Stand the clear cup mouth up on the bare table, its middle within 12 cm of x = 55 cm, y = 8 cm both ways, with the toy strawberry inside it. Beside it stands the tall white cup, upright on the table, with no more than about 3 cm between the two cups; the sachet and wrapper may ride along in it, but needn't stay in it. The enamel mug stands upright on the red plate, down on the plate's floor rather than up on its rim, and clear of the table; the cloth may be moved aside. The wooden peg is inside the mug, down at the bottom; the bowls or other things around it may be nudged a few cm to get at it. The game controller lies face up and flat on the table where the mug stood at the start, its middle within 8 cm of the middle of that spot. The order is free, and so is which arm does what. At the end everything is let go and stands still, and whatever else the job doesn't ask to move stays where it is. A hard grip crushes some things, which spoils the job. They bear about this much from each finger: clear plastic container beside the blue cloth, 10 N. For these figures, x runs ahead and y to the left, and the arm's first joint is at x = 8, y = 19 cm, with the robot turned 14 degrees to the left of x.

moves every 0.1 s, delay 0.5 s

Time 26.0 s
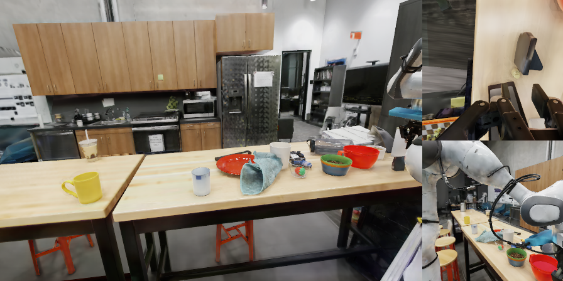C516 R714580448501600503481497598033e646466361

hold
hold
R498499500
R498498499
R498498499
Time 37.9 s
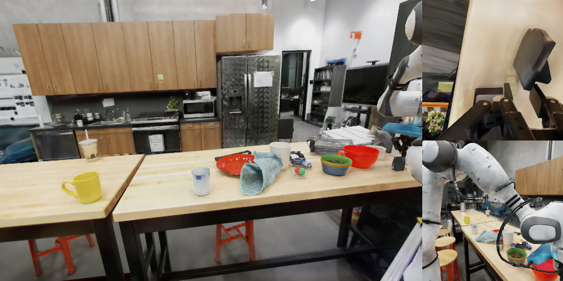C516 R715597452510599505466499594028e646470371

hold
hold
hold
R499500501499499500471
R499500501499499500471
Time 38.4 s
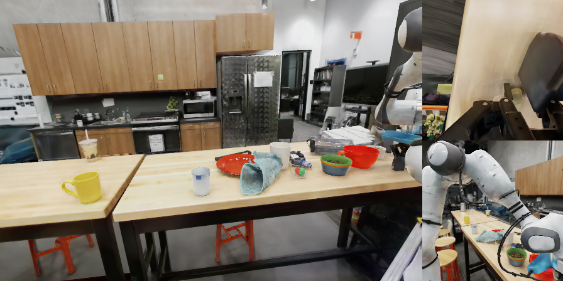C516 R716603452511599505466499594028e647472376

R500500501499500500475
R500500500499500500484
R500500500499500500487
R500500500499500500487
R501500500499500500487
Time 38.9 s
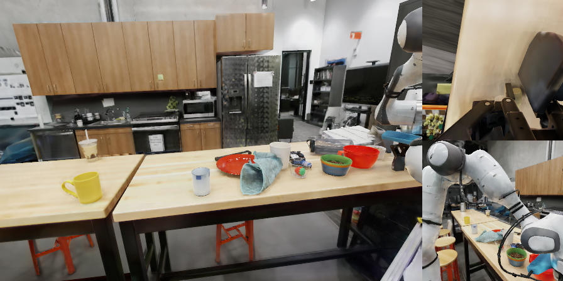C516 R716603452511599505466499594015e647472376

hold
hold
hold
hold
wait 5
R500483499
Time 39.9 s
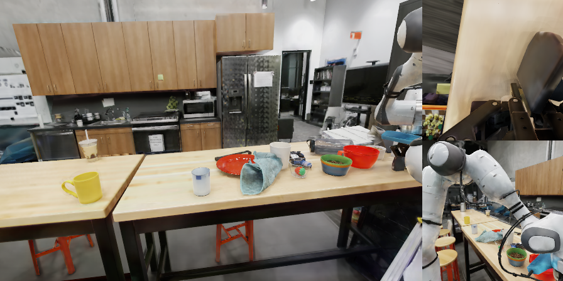C516 R716603452511599505465499594012e647472376

R500467499
R500450499
R497438499
R494431498502502501490
R493430497502502501490
R467442494502502501490
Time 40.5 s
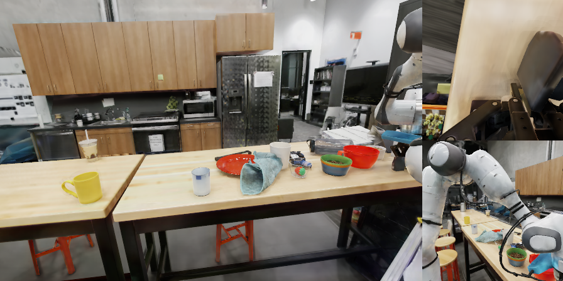C516 R716602452511599503464501593012e647471374

R442453491
R417469488502495502490
R402481485503488502490
R396488482503483503490
R396491479503482503490
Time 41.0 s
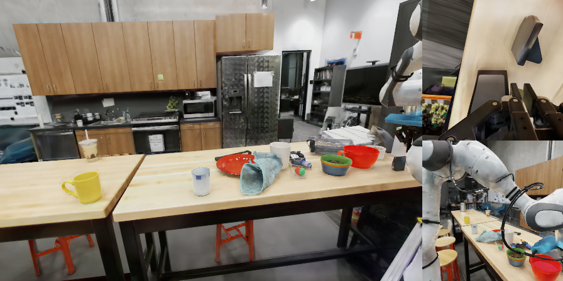C516 R717581453512599502464502593012e645467364

R397492478502481503490
R399492477502481503490
R400493477502480502490
R402493478502480502490
R403493478502480502490
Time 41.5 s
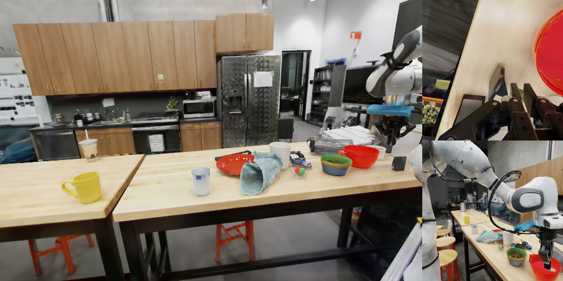C516 R686574451510599503451503587012e641462347

R405493479502480502490
R405494479502481502490
R404494479502481503490
R404495479501482503490
R404495480500482504490
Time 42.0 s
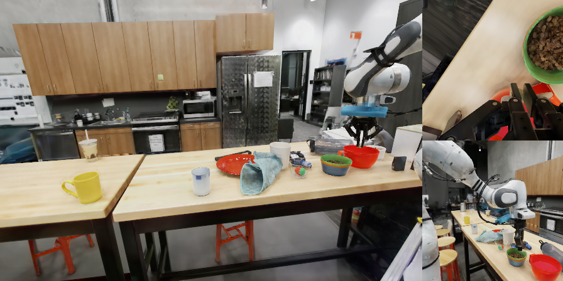C516 R649573445507600504429502570012e639461334

R405496481500482503490
R406496482499481503490
R406495485499481503490
R406496488498481503490
R405497490498481502490
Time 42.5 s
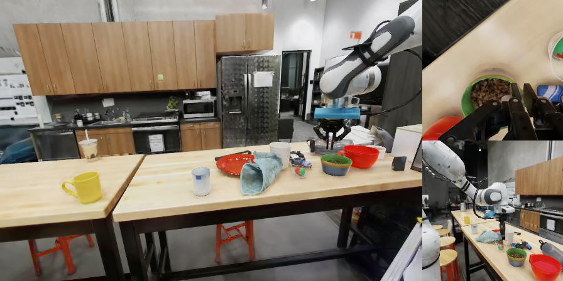C516 R614571440505600505412502547012e638461330

R405498491497481502490
R404498492497480502490
R403498492496480502490
R402498492496479502490
R402498492496479502490
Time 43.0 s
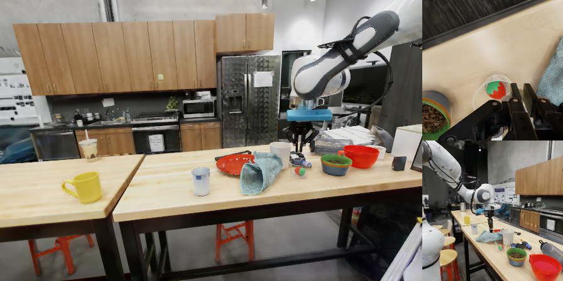C516 R579570433502600506403501522012e634461334

R401499493496479502490
R401499493496479501490
R401499493496479501490
R401500494496478500490
R405502496498484500490
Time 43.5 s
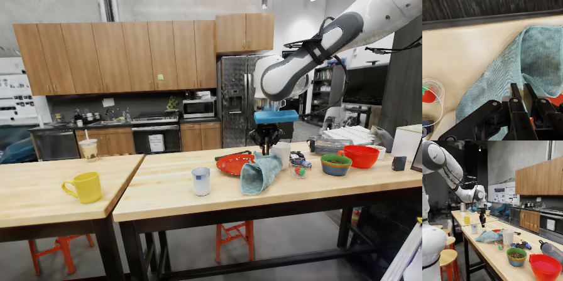C516 R544569428501600505400501496012e623462346

R408504498498489500490
R422510499499495500490
R435514500
R457511502
R475505503
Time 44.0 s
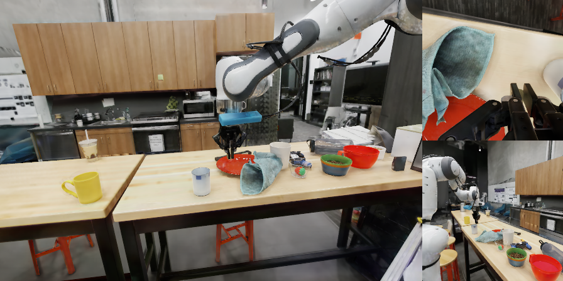C516 R510569422500600502404500471012e607469359

R487498503
R493493502
R495491500
R496492499
R497494498
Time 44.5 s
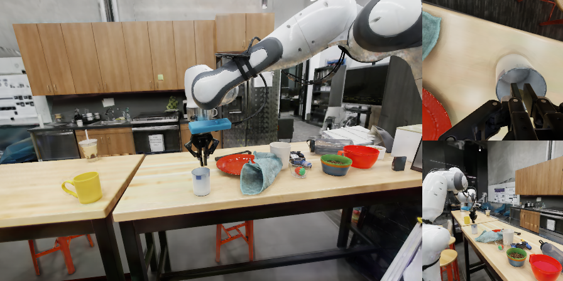C516 R489575420500600500406500465012e593478367

R498497497
R500499498
hold
hold
hold
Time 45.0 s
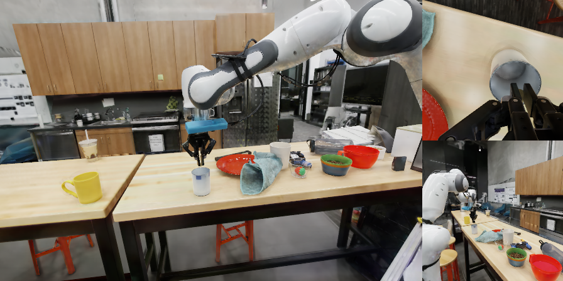C516 R488574421500600501406500466012e591480368

R503510500
R505520500
R505530501
R503537502
R500538503
R499537503
R499530504
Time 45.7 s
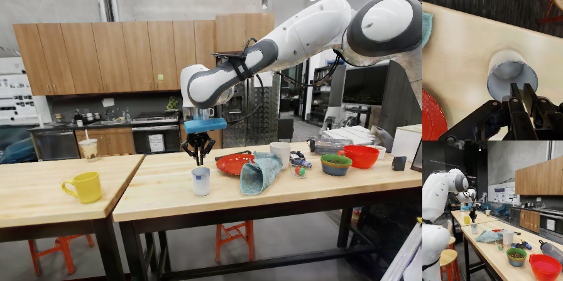C516 R488575421500600500406500467012e591480369

R500525504
R500515504501500502514
R500509504501500502508
R499505504502500503508
R499503505502500503500
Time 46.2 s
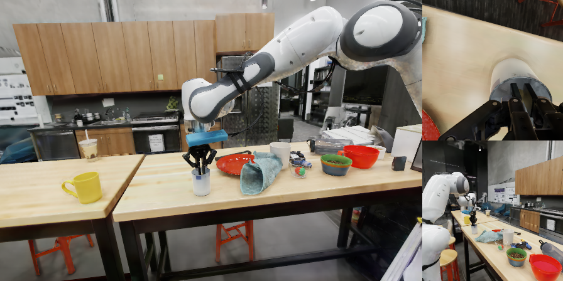C516 R488587420502600499406501466012e589482370

R500504504502500502500
R502503503
R502502501
hold
hold
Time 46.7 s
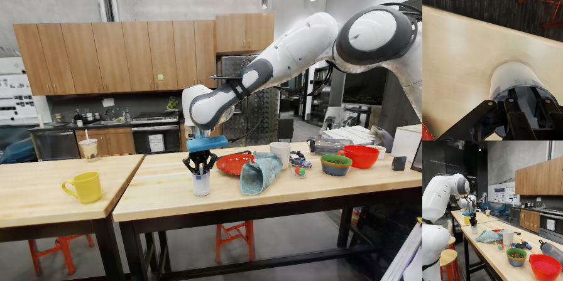C516 R488590420501600500406501467020e588484371

R502499499
R502499499
R502499499
hold
hold
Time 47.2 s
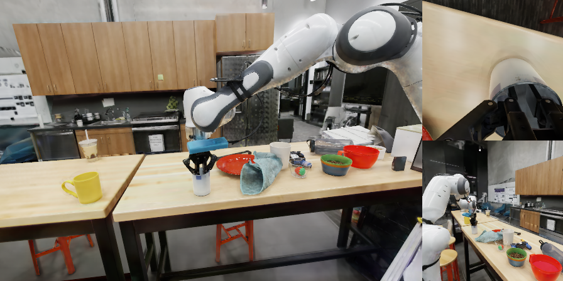C516 R488591421499600501406500467020e588484371

hold
hold
hold
R499485500
R500470500
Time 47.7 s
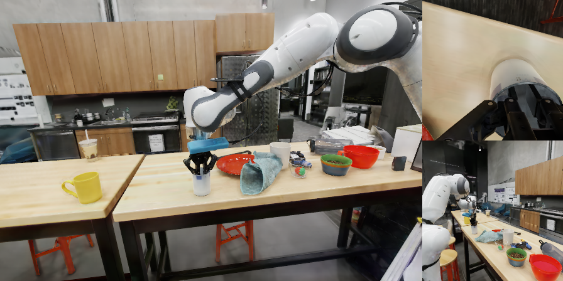C516 R488591421500600501406500467020e589483371

R499460502
R499455503
R498463502498500500540
R497475501497499500540
R497488499497499500540
R497495498496499500540
R497498498496499499540
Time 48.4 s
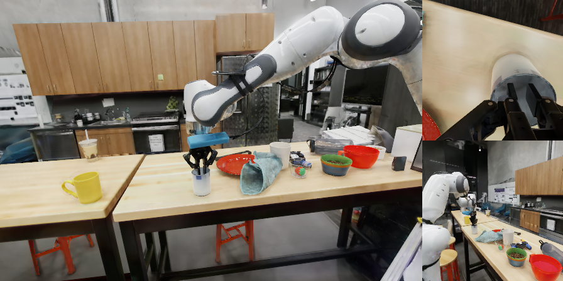C516 R489582422499600503406500467020e590481369

R497498498496499499539
R496498498496499500530
R496498498496499500522
R495499498496499500514
R495500499497500500505
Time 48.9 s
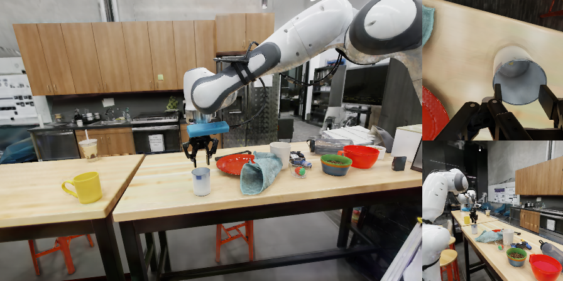C516 R489576423499600504406500467057e592479368

R496502500
R496503501
R498503500
hold
hold
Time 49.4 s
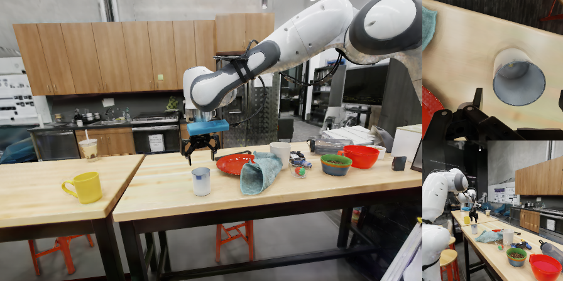C516 R489575422500600502406500466088e592479368

hold
hold
hold
hold
hold
